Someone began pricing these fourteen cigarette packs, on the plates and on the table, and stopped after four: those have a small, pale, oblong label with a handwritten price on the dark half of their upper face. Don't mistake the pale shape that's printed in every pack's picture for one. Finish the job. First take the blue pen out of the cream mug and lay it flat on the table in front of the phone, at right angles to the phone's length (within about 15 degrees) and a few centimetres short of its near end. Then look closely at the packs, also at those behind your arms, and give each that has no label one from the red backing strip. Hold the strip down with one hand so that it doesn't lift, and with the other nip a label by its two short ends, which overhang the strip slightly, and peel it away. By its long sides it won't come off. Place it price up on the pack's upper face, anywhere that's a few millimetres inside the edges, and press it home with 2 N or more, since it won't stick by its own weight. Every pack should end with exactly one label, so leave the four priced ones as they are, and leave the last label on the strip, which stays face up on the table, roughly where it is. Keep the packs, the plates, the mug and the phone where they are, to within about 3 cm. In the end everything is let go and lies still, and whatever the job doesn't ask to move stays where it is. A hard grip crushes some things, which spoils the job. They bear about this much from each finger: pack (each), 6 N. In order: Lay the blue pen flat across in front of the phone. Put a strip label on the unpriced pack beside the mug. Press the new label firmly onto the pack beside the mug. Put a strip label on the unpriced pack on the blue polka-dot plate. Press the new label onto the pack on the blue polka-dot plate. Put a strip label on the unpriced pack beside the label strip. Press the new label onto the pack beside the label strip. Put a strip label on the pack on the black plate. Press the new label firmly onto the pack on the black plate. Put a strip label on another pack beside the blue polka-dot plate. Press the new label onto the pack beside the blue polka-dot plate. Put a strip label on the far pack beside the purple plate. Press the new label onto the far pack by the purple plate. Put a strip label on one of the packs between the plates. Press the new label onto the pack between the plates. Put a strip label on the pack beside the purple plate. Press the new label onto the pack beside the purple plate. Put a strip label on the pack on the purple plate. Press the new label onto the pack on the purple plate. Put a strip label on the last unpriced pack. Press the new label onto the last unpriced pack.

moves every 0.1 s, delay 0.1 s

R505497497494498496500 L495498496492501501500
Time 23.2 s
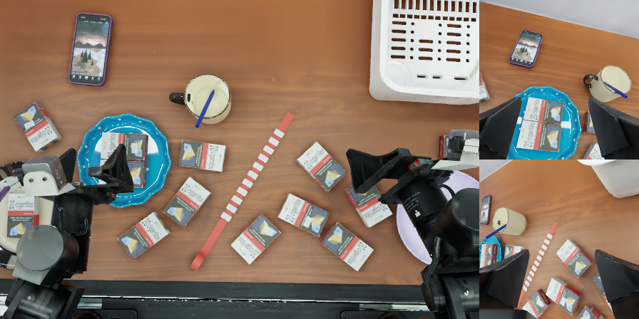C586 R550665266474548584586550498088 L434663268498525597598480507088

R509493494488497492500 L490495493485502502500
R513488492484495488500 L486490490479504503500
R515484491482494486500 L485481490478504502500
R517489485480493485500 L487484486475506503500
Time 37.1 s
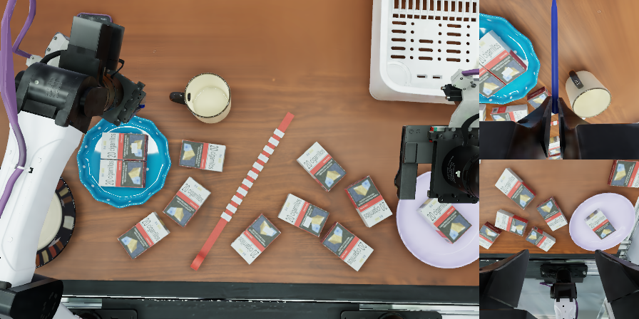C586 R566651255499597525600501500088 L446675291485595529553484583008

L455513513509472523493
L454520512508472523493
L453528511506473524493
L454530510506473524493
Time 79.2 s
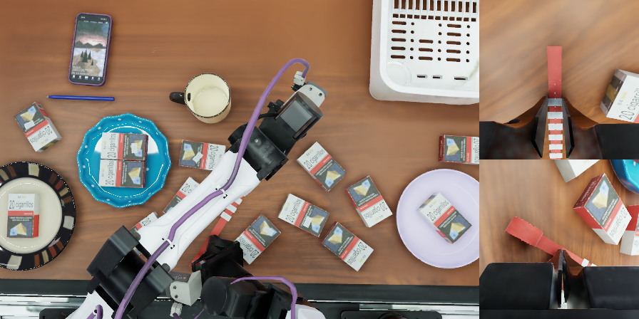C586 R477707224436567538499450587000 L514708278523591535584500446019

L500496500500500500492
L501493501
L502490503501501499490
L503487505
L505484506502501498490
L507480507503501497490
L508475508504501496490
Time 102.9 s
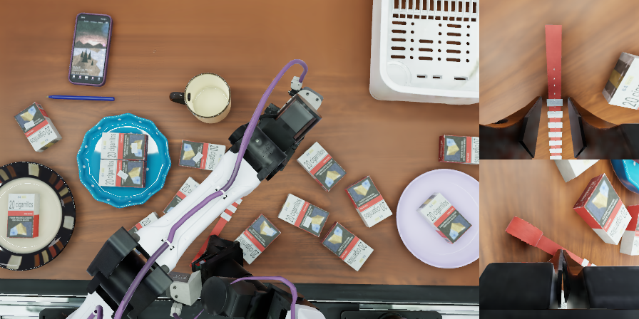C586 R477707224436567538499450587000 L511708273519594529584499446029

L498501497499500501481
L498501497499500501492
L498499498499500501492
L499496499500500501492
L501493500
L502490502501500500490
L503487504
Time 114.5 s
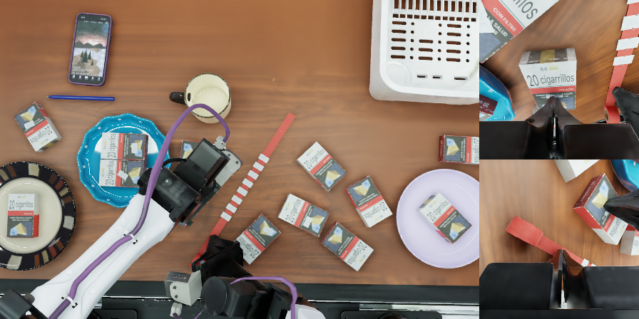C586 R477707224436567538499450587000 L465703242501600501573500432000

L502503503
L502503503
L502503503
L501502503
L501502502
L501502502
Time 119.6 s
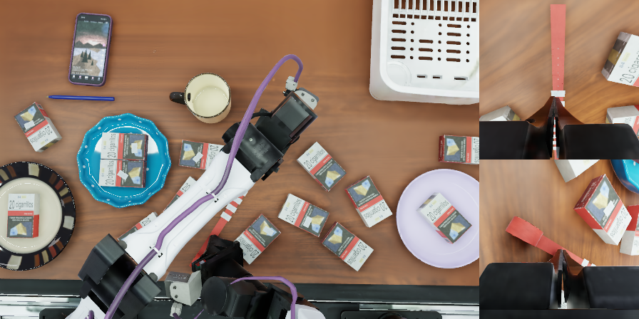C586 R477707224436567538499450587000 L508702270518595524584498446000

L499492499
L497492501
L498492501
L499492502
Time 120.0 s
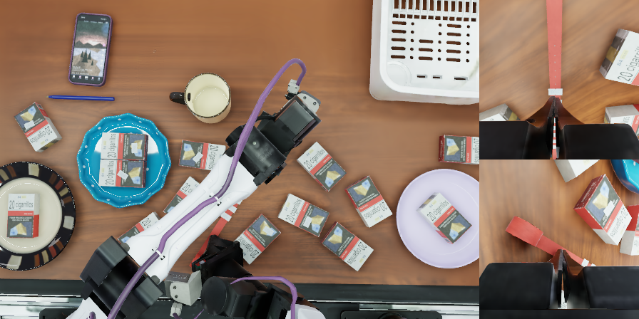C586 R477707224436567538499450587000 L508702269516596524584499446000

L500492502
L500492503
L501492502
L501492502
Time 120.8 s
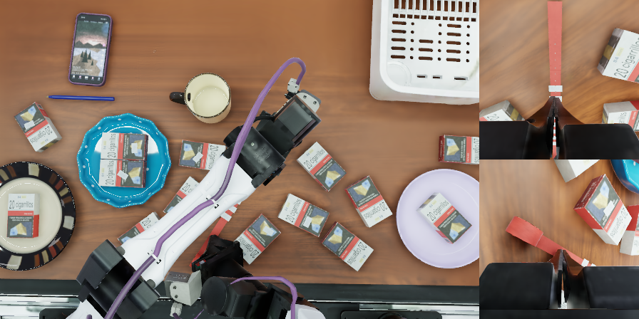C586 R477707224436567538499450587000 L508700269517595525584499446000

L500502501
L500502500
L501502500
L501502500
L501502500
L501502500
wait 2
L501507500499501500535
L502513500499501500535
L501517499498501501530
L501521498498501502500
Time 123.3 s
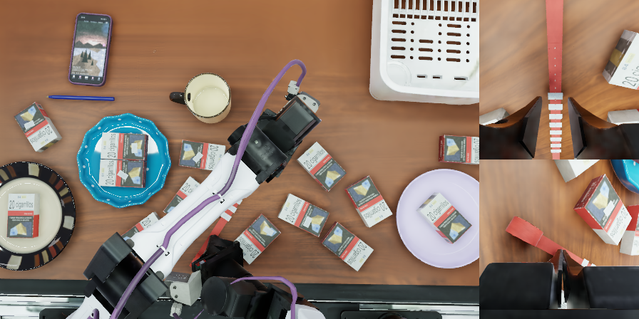C586 R477707224436567538499450587000 L508706269515596522584500446035

L498510497
L499505498
L500502498
L500502498
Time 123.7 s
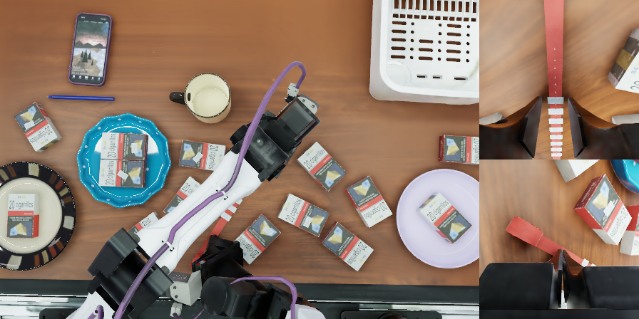C586 R477707224436567538499450587000 L508708268514597521584500446035

L499502499
L499502499
L499502499
L499502498
L498502498
L498502499
L498502499
L499502499
L499501499500500501476
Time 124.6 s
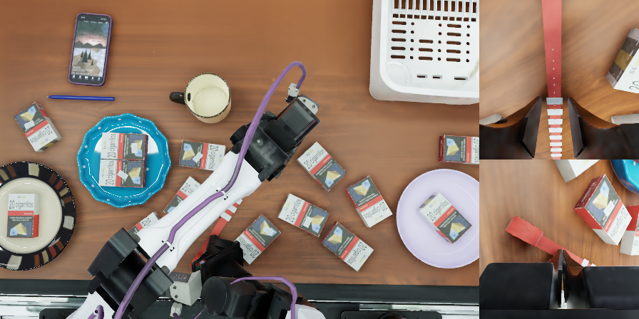C586 R477707224436567538499450587000 L508708268515597521584499445035

L499501499500500501476
L499501499500499501481
L498501499500499501492
L499499500500499500492
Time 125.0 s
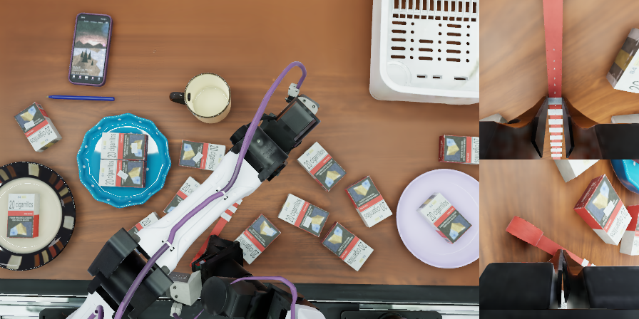C586 R477707224436567538499450587000 L508708268515597521584499445019

L499496501501499500492
L501493503
L503490504502500499490
L504487506
L505484508503499498490
L506479509503499497490
L507476510504499496490
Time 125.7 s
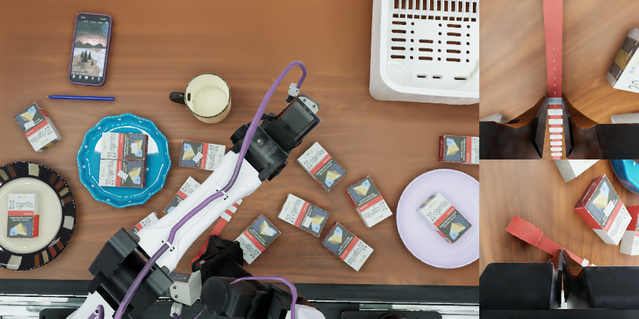C586 R477707224436567538499450587000 L508708268514597521584499445019

L508472510504500496490
L508468510504500496490
L508470510504500496490
L508476510504500496490
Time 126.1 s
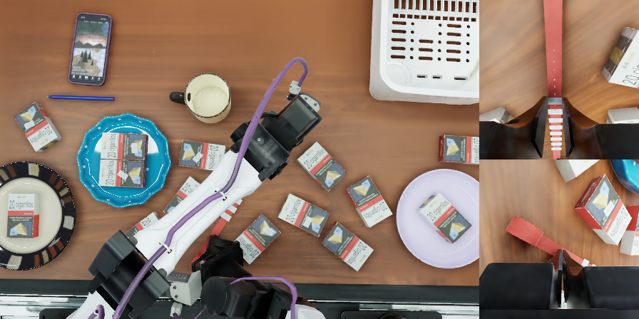C586 R477707224436567538499450587000 L508703268514597520584499445019

L508482510504500496490
L508484510505500496490
L508485510505500496490
L508485510505500496490
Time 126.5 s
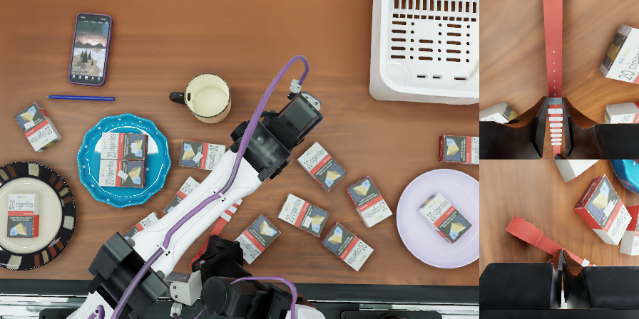C586 R477707224436567538499450587000 L508703268514597520584499445019

L508486510505500496490
L508487510504500496490
L503493505
L498498500
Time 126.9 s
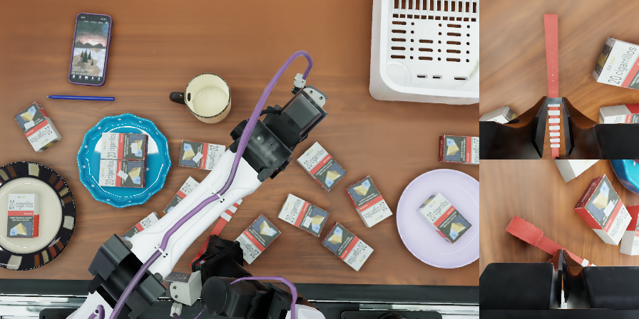C586 R477707224436567538499450587000 L511699271519595525583498445019

L496502498
L495502497
L495502497
L496502497
L496502497
L496502497
L497502498
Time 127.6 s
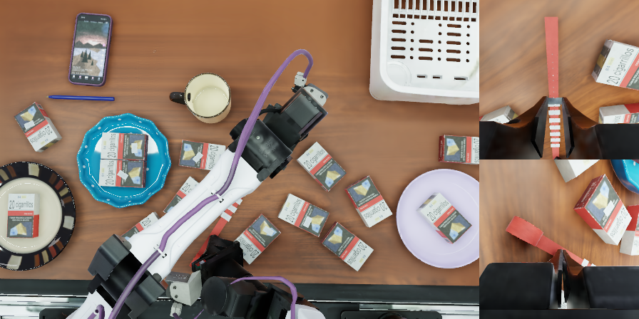C586 R477707224436567538499450587000 L511699271518595525583498445019

L498502498
L499502499
L499502499
L499501499
L496494498
L493486497
L481480494499500501490
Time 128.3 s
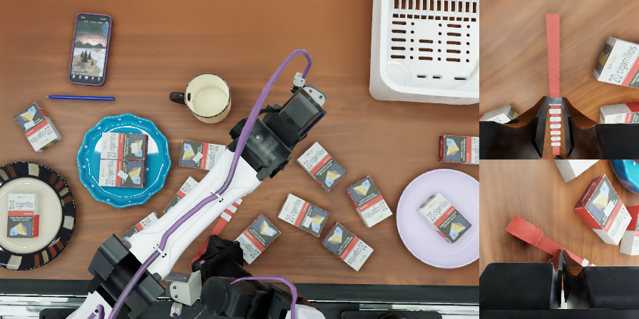C586 R477707224436567538499450587000 L510699271517596524584498445019

L472473492
L463471491500500500490
L462468492
L463473494503500497490
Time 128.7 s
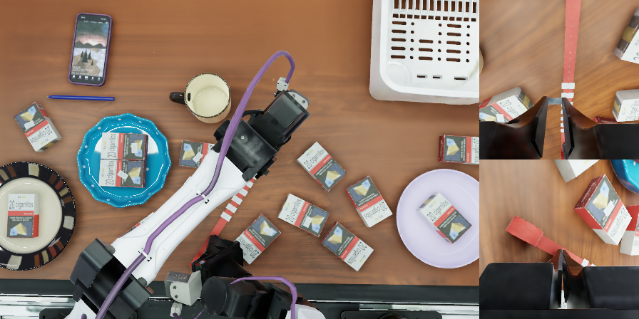C586 R477707224436567538499450587000 L498696267511597519584501446019

L465481494502501497490
L468487495502501497490
L468490495502502497490
L467490494502502497490
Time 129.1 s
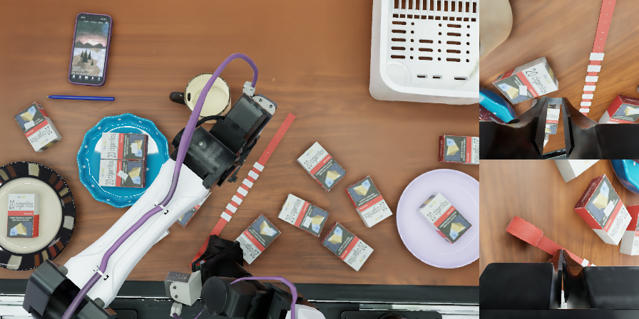C586 R477707224436567538499450587000 L483694263509598518585502447019

L467488494503502497490
L468487496503502497490
L467489496503502497490
L467491495502502497490
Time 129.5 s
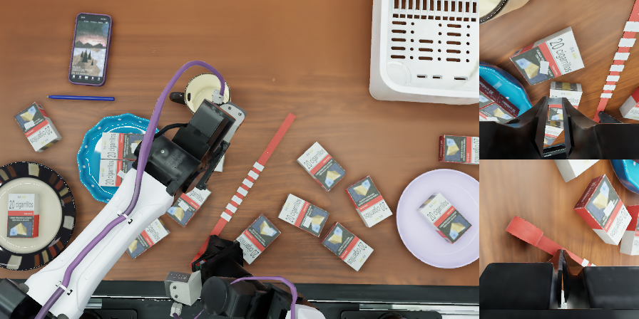C586 R477707224436567538499450587000 L470693260507598517585503448019

L465493494502502498490
L466493493502503498490
L466493494502503498490
L466493494502503498490
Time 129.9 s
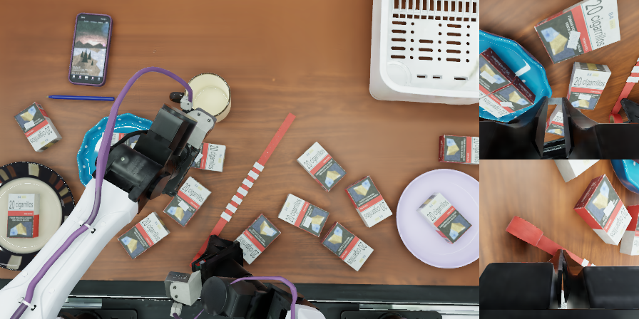C586 R477707224436567538499450587000 L457693256506599515585503448019

L465493494501503498490
L464494493501503498490
L464495492501503499490
L464496491500503499490
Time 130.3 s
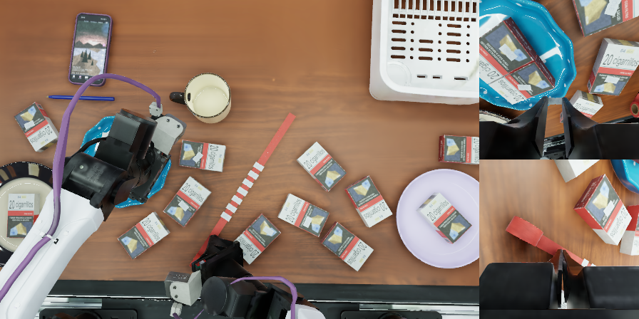C586 R477707224436567538499450587000 L443692254505599514586503449019

L464496491500503499490
L464497491500504499490
L463497489499504500490
L463497488499504500490
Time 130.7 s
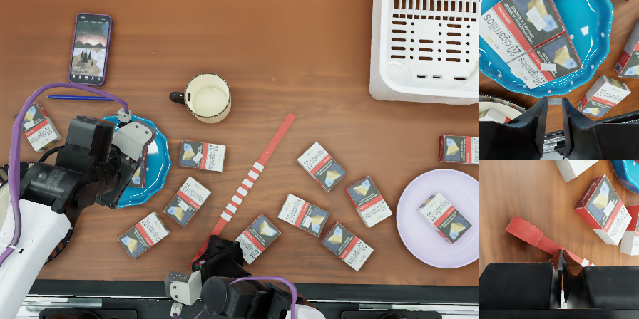C586 R477707224436567538499450587000 L430692251503599514586504449019

L463497488499504500490
L462498487498504500490
L462498487498504500490
L463498487498505500490
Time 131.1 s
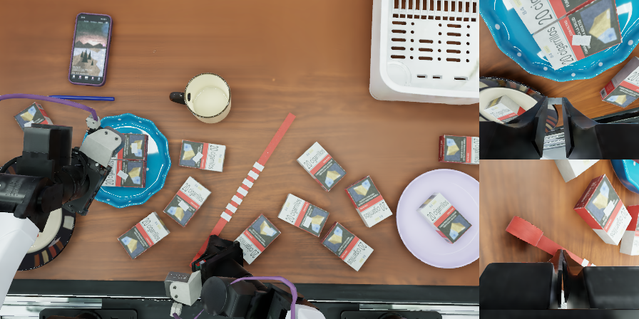C586 R477707224436567538499450587000 L416691248501599513586505450019

L463498487498505500490
L463498487498505500490
L463498487498505500490
L463499487498505500490
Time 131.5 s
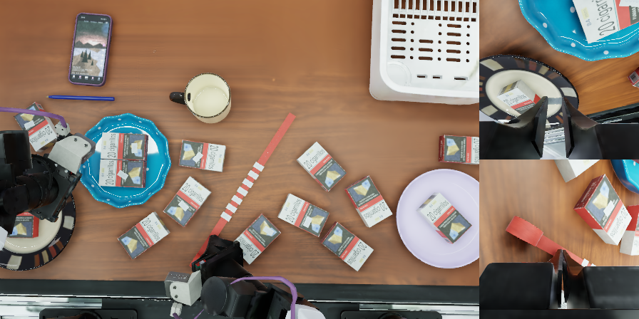C586 R477707224436567538499450587000 L404691245499599511586506450019

L464499487498505500490
L463499487498505500490
L464499488498505500490
L476499491498505500490
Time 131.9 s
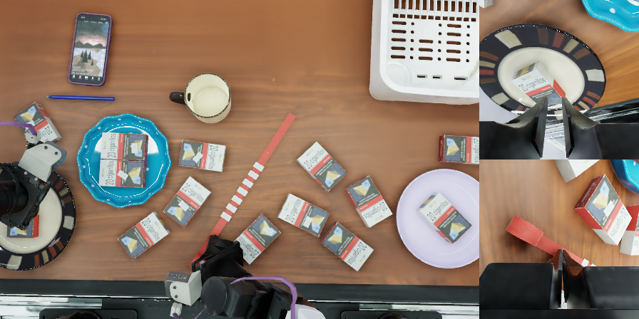C586 R477707224436567538499450587000 L389691240497600509586507450019

L481501494498505500490
L483503496498505500490
L487503498499503499490
L489507498
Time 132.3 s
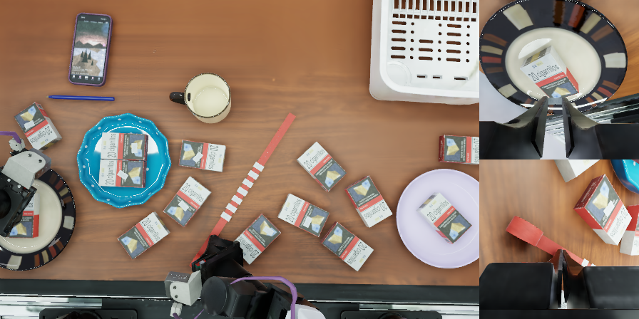C586 R477707224436567538499450587000 L383691238497600509585507448019

L493511501
L497514503
L499517502
L502518501498502498490
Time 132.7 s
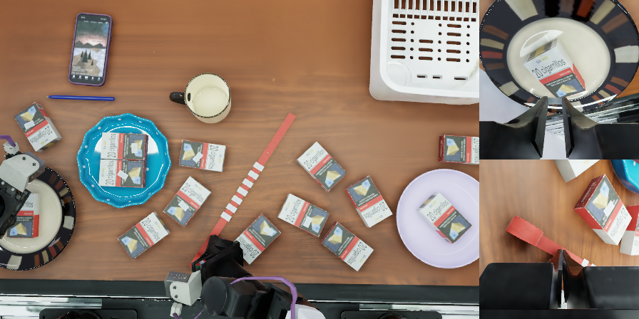C586 R477707224436567538499450587000 L381693237497600508585507447019

L502516501497501498490
L502515501496501497490
L502512501497501498490
L502510501497501498490
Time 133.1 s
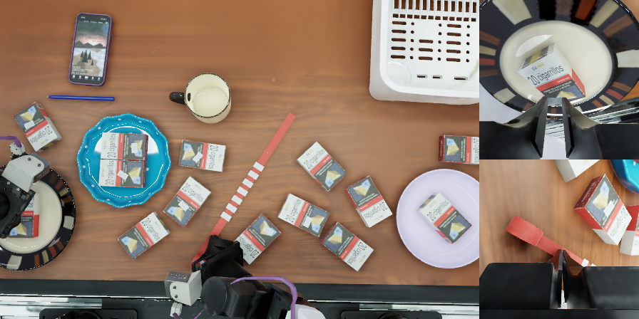C586 R477707224436567538499450587000 L381697237498600505584504446019

L503509501498501498490
L503509500497500498490
L503510500497500498490
L503508500497500498490
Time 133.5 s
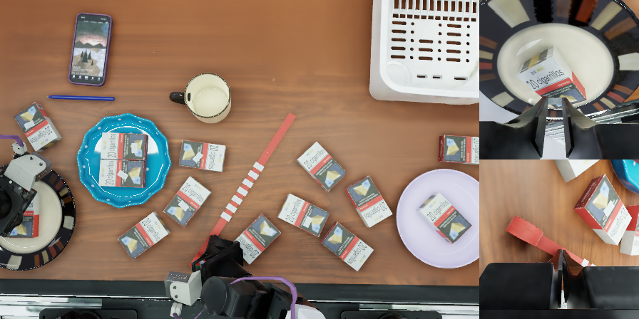C586 R477707224436567538499450587000 L381698237499600504584503446019

L503507500
L503505500
L503504501
L503504501
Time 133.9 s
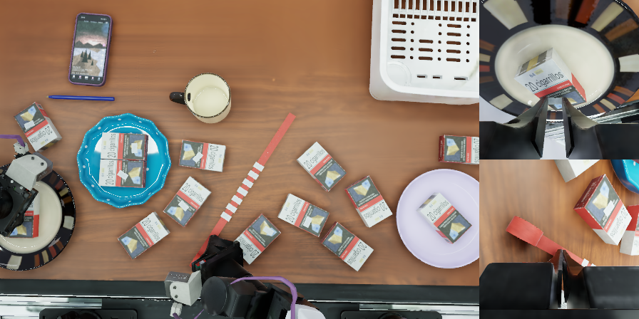C586 R477707224436567538499450587000 L381699237499600503584502446019

L503504501
L502504500
L501502501
hold
hold
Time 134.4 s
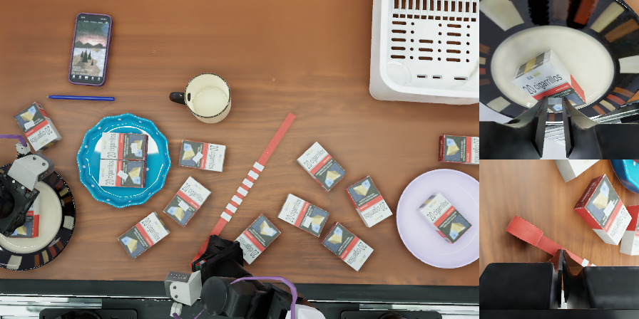C586 R477707224436567538499450587000 L381700236500600501584501446019

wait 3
L501499501501500500514
L500500501501500500512
L500495502502500500510
L499491503504500501500
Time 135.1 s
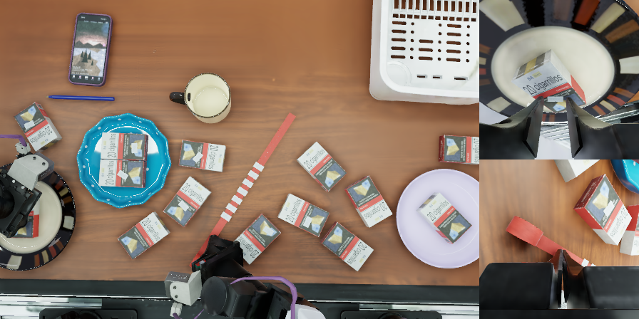C586 R477707224436567538499450587000 L381700237500600502584501446030

L500491503504500501500
L500491503504500501500
L500492503504500501500
L500493502503500501500
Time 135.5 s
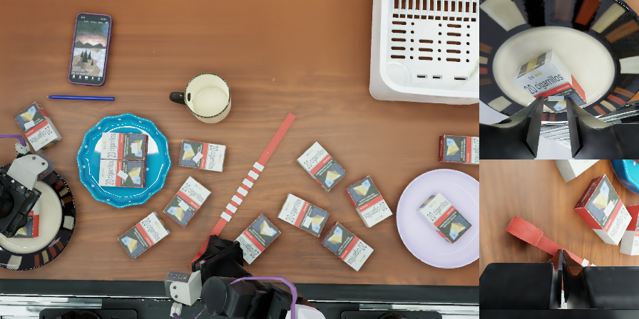C586 R477707224436567538499450587000 L381700237499600502584502447030

L500493502
L500494502
L500496501
hold
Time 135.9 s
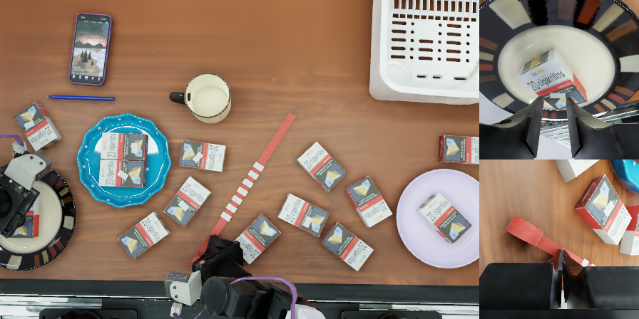C586 R477707224436567538499450587000 L381698237498600505584504447030

hold
hold
L500500498500500500470
L499500496501500500470
